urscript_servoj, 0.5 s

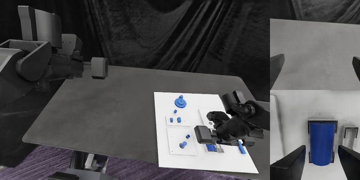R joints -4 81 49 -58 0 -6, 216 -264 52, 0 0 -100, 5 -100 0, 40. L joints -2 69 74 -43 0 -1, 352 241 290, 79 -2 -62, -1 -100 2, 86. Camera 43 40 553, 64 7 -77, 10 -99 0
servoj([-0.0652, 1.4085, 0.8498, -1.0079, -0.0005, -0.1117]) # right
rq_move(135) # right
servoj([-0.0288, 1.2025, 1.2915, -0.7575, 0.0001, -0.0257]) # left
rq_move(0) # left

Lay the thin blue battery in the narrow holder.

servoj([-0.0863, 1.3940, 0.8954, -1.0702, -0.0027, -0.1289]) # right
rq_move(177) # right
